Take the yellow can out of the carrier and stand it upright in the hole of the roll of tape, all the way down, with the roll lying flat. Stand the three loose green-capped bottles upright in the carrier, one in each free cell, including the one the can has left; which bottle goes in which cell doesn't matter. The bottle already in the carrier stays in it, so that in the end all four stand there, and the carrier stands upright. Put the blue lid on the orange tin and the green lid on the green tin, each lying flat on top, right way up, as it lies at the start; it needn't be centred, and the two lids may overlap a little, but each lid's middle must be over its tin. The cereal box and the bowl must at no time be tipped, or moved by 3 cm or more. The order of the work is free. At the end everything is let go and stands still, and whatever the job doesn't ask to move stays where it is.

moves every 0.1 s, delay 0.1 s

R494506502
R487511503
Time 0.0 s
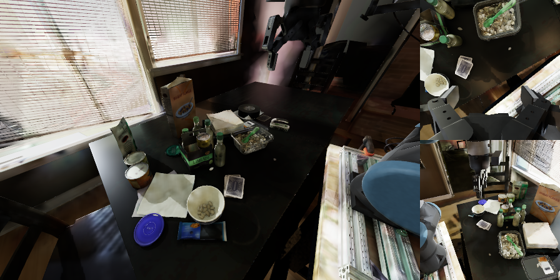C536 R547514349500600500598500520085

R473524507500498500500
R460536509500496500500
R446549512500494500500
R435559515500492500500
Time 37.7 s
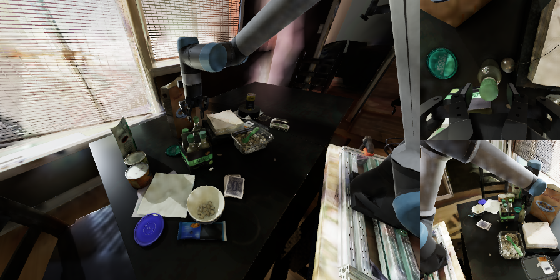C536 R479572397500600500590500543048

R499504499500500500460
R499502499500500500460
R499501499500500500460
hold
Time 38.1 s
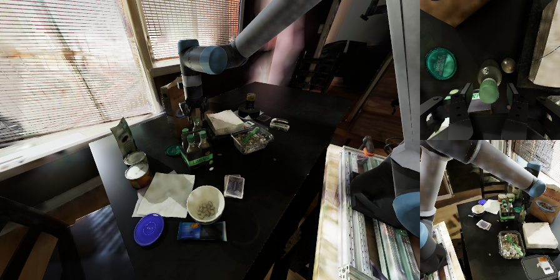C536 R479574397500600500590500543042

R500499499500500500464
R500499499500500500475
R500499500500500500475
R500499500500500500475
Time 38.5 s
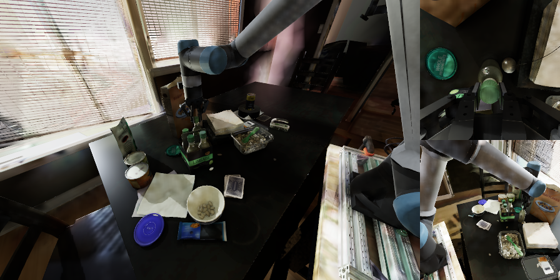C536 R479574397500600500590500543025

R500491500
R500483500
R500464500
R499446501
R499427501
R499413502
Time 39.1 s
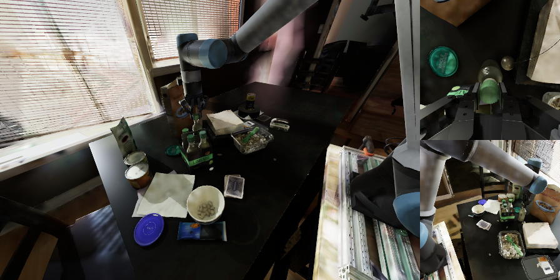C536 R479568397501600499590499543025

R500413498
R500418495
R503436482
R505453469
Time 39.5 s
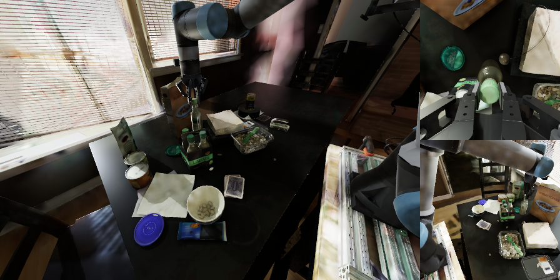C536 R479549396501600499590499543025

R507470455
R509483444
R508491448
R507495454
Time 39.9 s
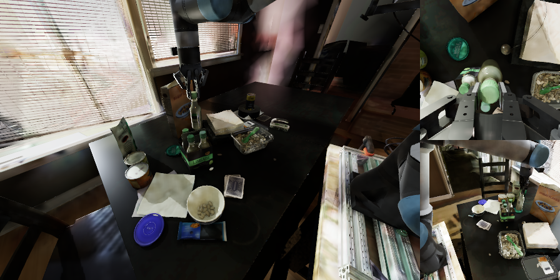C536 R481541387501600500590499543025

R505496469
R503496481
R502496490
R501496496
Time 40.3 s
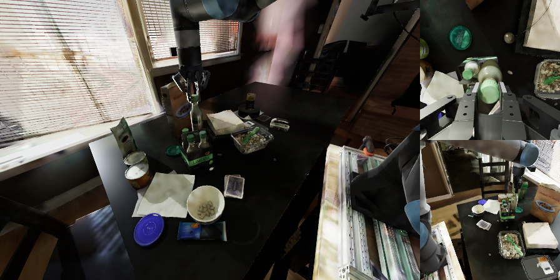C536 R482541378501600500590499543025

R500496499
R499497501
R499498502
R499499502
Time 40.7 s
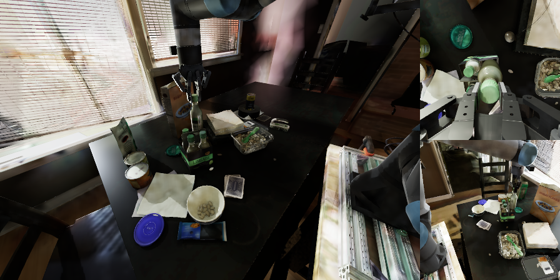C536 R482540376500600500590500543025

R499500502
hold
hold
hold
hold
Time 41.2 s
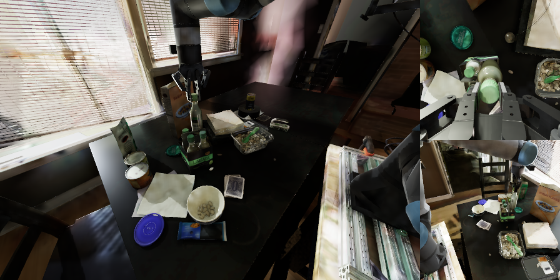C536 R482540377500600500590500543025

R501502500
R501502500
R501502500
hold
R502507496
R503511493
R503516493
R502519494
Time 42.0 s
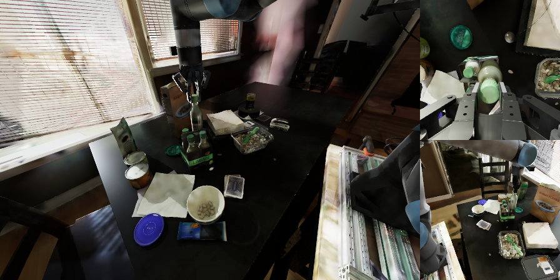C536 R482541377500600500590500543025

R501520495
R500521497
R500527497
R499532498
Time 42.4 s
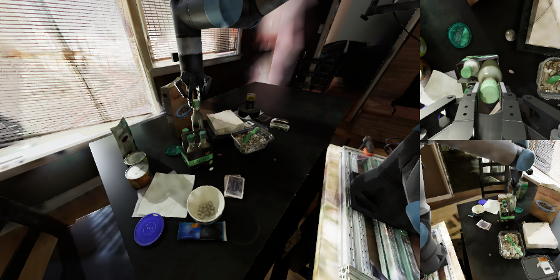C536 R483546376500600500590500543025

R499546498
R499558498
R499562498
R500563498
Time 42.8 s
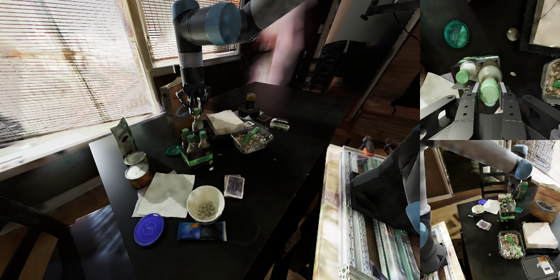C536 R483556376500600500590500543025

R500553498
R500544498
R500530498
R499518498
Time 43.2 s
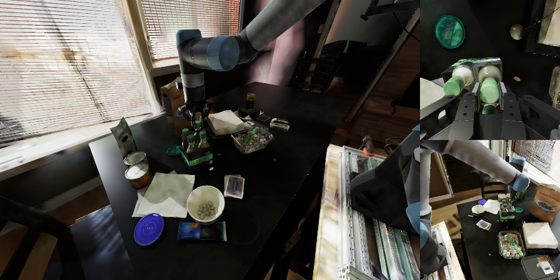C536 R483569376500600500590500543025

R499510498499500501514
R499505498499500501513
R499502498500500500513
R500501498500500500513
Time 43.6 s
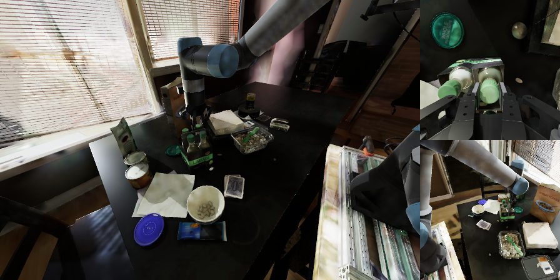C536 R483573375500600500590500543025

R500501499500500500512
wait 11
R500491500500497500500
R500482500500494500500
R497469501500488500500
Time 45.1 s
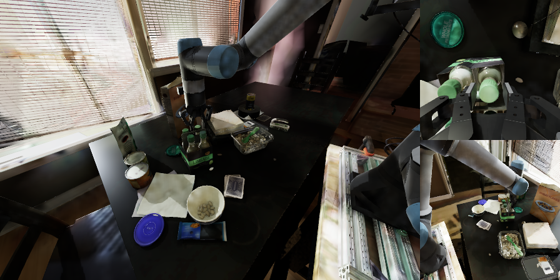C536 R483573375500600499590500543038

R494458501500483500500
R482463504500478501509
R471471506501474501509
R453487510501464501526
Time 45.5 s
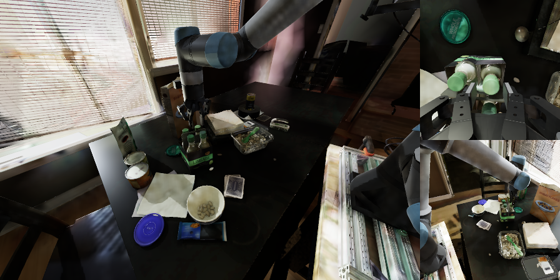C536 R481566375501600499584500554038

R437502513501455501526
R426517515500444501538
R419529516500437500535
R424545514500432500527
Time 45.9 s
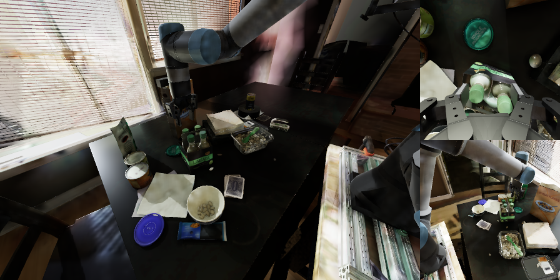C536 R468565378500600499560500580061

R430559513500429500521
R444573510500431500510
R456584508500432501500
R466585506501441501500
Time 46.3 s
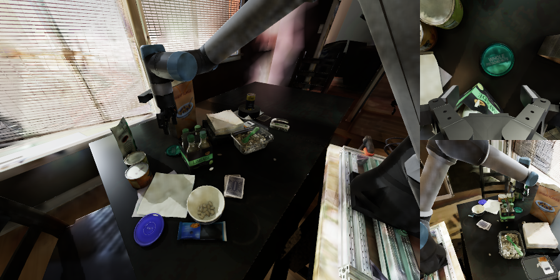C536 R451578381500600499507501600084

R473584505501448501500
R480570504501461501500
R485556504501472500500
R490537503500482500500
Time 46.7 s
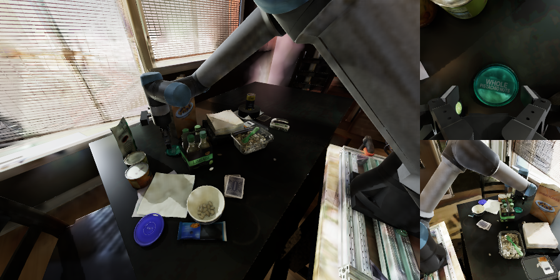C536 R444598382500600499464501593085

R494522502500490500500
R496511502500495500500
R498505502
R498502501
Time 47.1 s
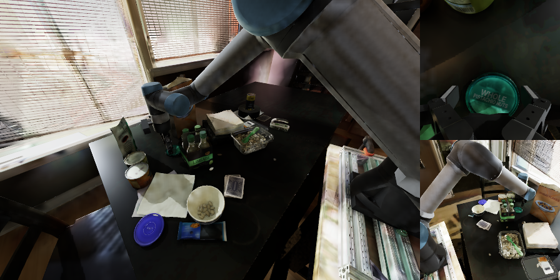C536 R443605382500600499453501588085

hold
hold
hold
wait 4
R498503500
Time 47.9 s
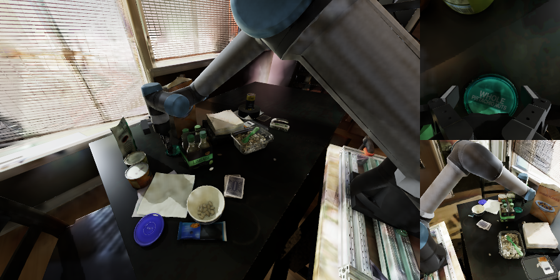C536 R442605383500600499453501588085

R495507499
R495509499
R496511499
R498510499
R499510499
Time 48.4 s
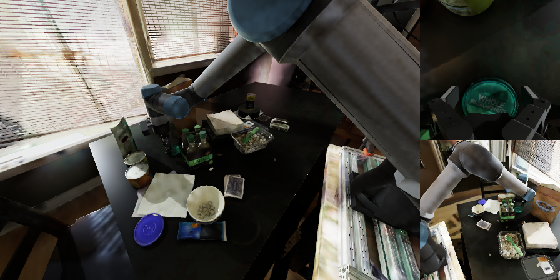C536 R441607382500600499453501588085

R500509500
R500509500
R500507500
R500505500
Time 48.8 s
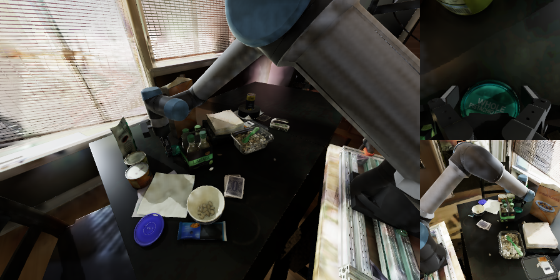C536 R441609382500600499453501588085

R500503500
hold
hold
hold
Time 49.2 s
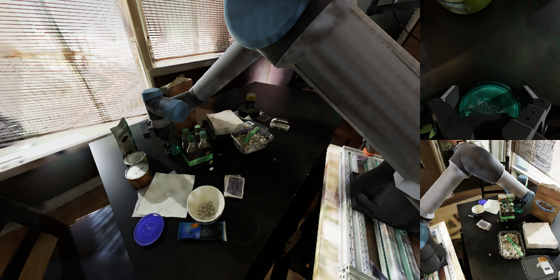C536 R441610382500600499453501588085

hold
R500500500500500500493
R500500500500500500493
R500499500500500500485
R500499500500500500485
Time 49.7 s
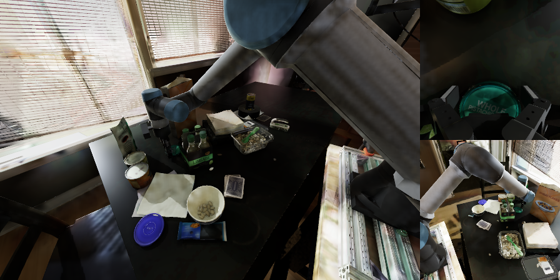C536 R441611382500600499453501588082

R498491497500494500486
R496483494500488500488
R493471490500475500484
R490460487501464501484
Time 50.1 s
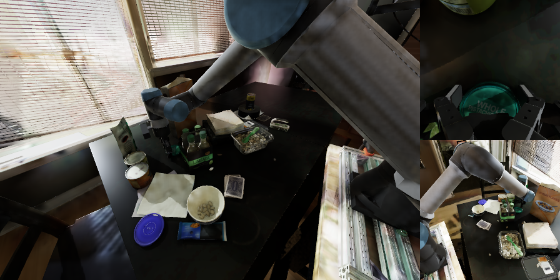C536 R440610382500600499449501586076

R487452484501452501484
R485447483501444501490
R483446479500436501490
R480447476500431500490
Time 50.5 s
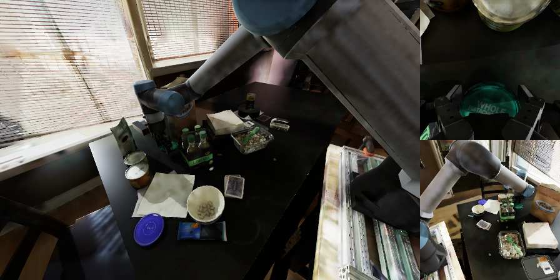C536 R438600378500600499422501563076

R476454471500428500490
R473460466500427501490
R470470461500428501490
R468478458500429501490
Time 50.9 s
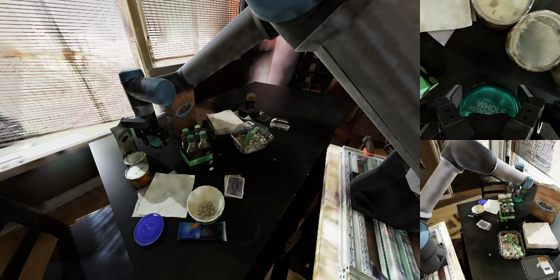C536 R433591372501600499401501516076

R466485456500434501490
R465490455500439501490
R469495459500450500490
R473498464500461500490
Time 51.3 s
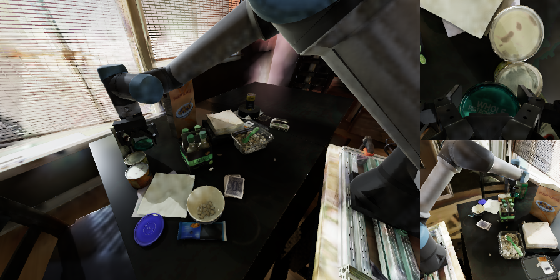C536 R424586361500600500411500455076

R481499474500474500490
R488500483500484500490
R494500491500491500490
R497500495500496500490
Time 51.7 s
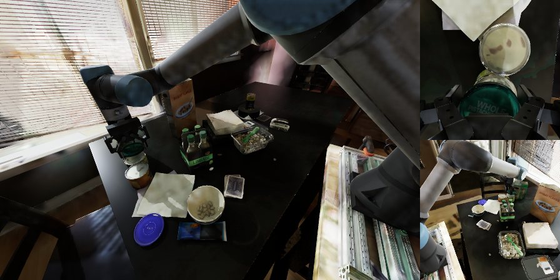C536 R419586354500600500425500433076

R499500498
hold
hold
hold
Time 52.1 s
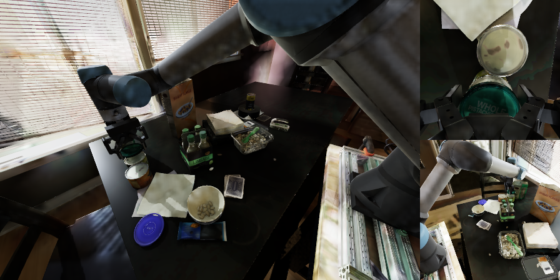C536 R419586353500600500427500431076

R500507500
R500514500
R500520500
R500525500
R500525500
R500524500
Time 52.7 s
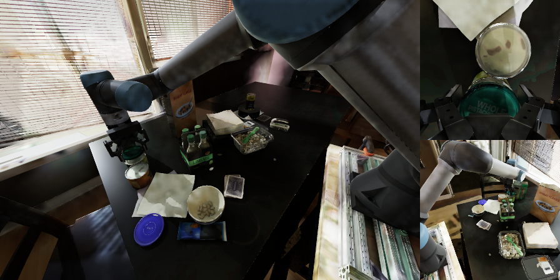C536 R418590353500600500427500431075

R501518500
R501512500
R501508500500500500514
R501504500500500500510
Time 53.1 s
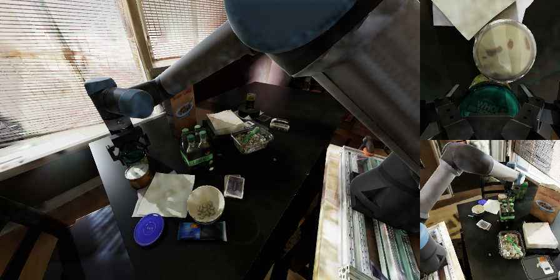C536 R418594353500600500427500431075

R501503500500500500510
R501502500500500500510
R501501500500500500508
hold
